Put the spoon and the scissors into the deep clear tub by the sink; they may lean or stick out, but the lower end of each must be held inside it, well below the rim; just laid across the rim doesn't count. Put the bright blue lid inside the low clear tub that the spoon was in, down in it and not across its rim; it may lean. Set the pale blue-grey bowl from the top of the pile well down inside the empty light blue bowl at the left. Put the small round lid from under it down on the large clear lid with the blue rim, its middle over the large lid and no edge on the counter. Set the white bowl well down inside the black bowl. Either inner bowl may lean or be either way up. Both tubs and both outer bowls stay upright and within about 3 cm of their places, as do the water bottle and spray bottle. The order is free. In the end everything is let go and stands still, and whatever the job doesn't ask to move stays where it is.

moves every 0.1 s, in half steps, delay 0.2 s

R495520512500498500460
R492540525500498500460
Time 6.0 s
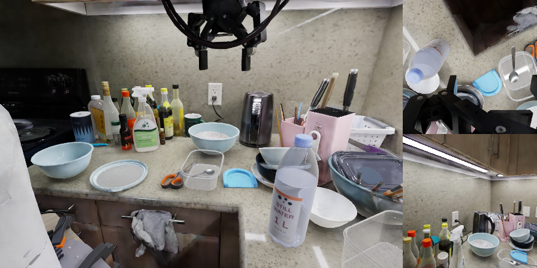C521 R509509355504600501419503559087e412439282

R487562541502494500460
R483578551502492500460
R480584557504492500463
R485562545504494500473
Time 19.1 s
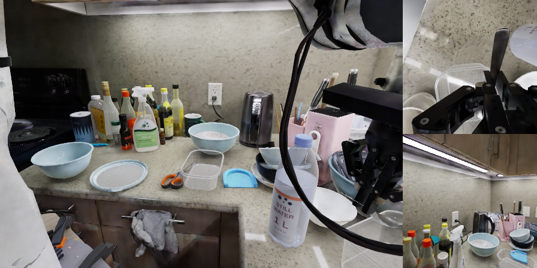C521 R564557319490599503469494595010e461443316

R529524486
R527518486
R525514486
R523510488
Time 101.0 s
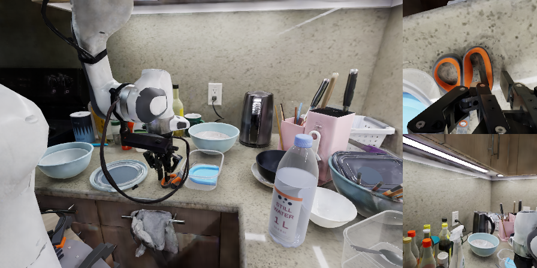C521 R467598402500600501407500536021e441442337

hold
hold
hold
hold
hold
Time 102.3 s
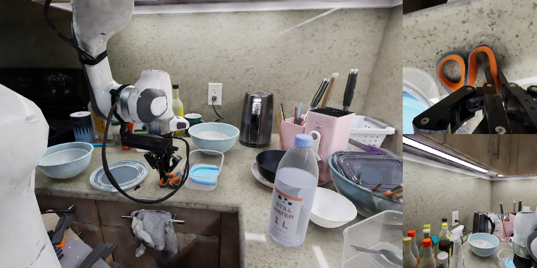C521 R467598402501600501406500535009e441442337

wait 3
R488480501
R476462504
R460432505
R448408501
R461388484498506502491
R478376467496508502491
R515370447494516506491
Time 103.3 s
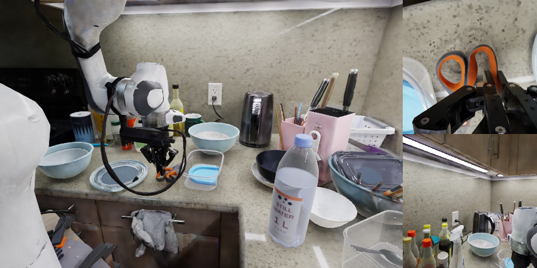C521 R464592405501600502406500533009e438440332

R542366435493520508491
R572370429491524513491
R588376432491524515491
R596384440491524517491
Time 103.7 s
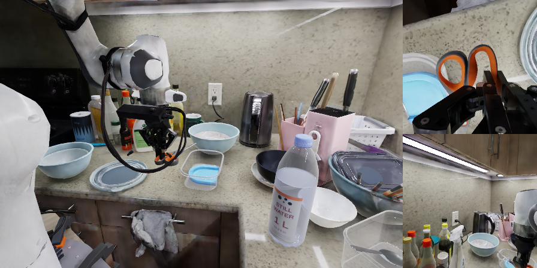C521 R467575400500600499408501538009e432436317

R597390448491522517491
R599396452491522517491
R601400455491520519491
R603404455491520519491
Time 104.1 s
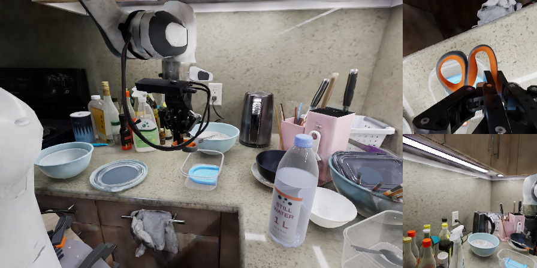C521 R484558390495600494413499550009e430435306

R605406453491520519491
R607410453491520519491
R609412453491520519491
R609414449491520521491
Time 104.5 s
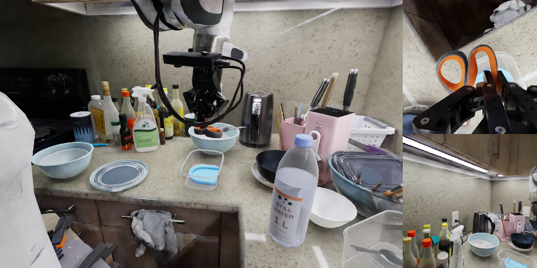C521 R501544381489599492420496560009e432435305

R609416447491520521491
R593426450493518518491
R577436457495516518491
R564444462497514518491
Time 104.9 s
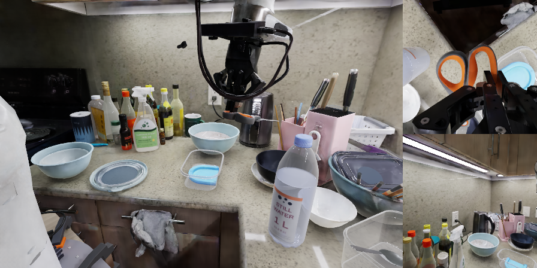C521 R518532371482598489428494569009e437435309

R541458479499510516491
R534460474501508516491
R532460464501510516491
R535456452501512516491
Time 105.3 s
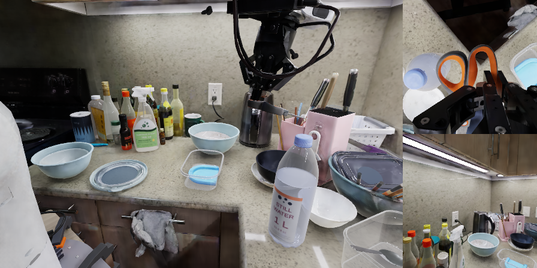C521 R529525362477597488434494575009e442436312

R528462462503510514491
R521468455503510514491
R513474447503510516491
R510474435503512516491
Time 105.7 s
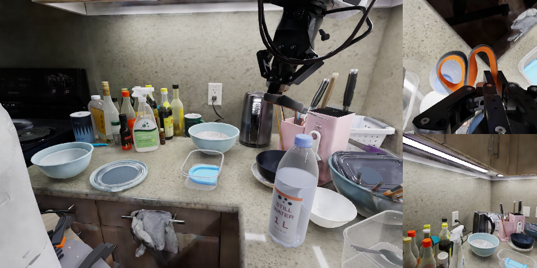C521 R534520353473595488439493579009e445437313

R505478452503508514491
R499488448503510514491
R490498443503510514491
R486506431503512516491
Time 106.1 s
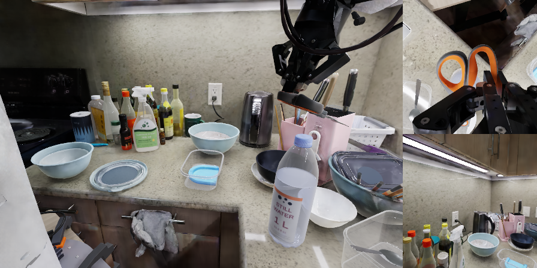C521 R537518343468594489444491582009e447437312

R486506445503508514491
R484520443503508512491
R482532443503508512491
R482544435503510514491
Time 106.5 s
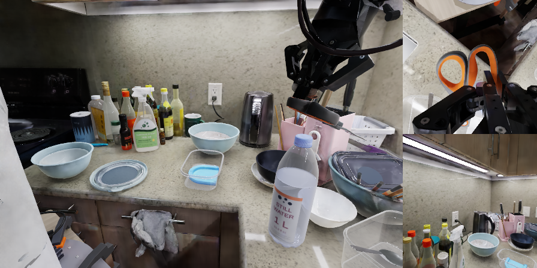C521 R537520332463593490450489586009e448437311

R485536451503508510491
R501546456503508510491
R514554461503510508491
R526566460503512508491
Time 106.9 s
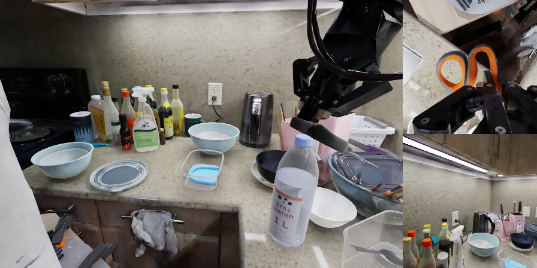C521 R535525322458590492456487589009e450438310

R540574467505512510491
R553576479507514510491
R565572486507514510491
R558550496507510508491
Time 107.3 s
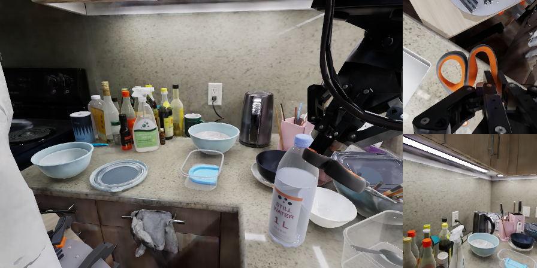C521 R538534314454589493462487591009e455440312

R566544504504508506491
R571536509506508506491
R571532511506508506491
R565530510506506506491
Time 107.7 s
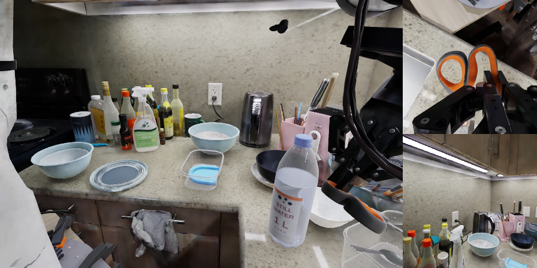C521 R545544311451587495467487594009e466445317

R551522509506504506491
R541514513507502508491
R533508516508502507491
R529504518508502505491
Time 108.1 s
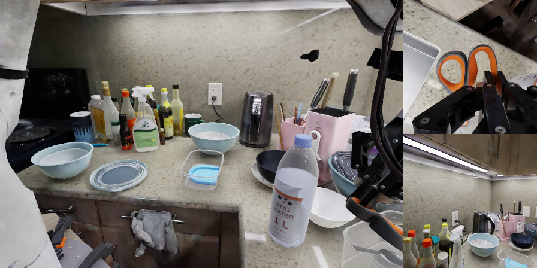C521 R553549310451587496470487595009e474451320

R525502518508502505491
R521502521508502505491
R519500521510502505491
R519502521510502505491
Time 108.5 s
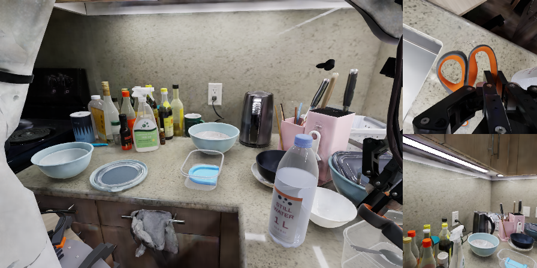C521 R557551309450586496471488595009e479455322

R517500519510500505491
R511498519510500505491
R507496520508500505491
R503494520508502503491
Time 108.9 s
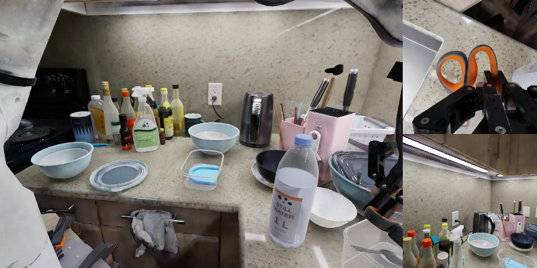C521 R560553310450586496471487595009e481457322

R501492520510502503491
R501492520510502503491
R501492516508500503491
R503496510
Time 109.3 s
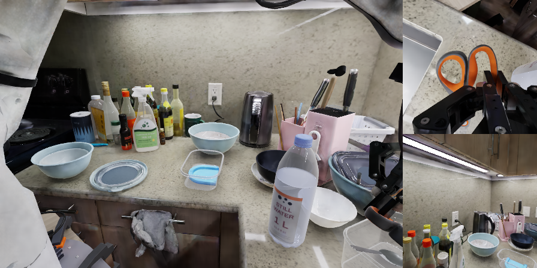C521 R560553310449586497471486595009e482458322

R502500504
R500502502
hold
hold
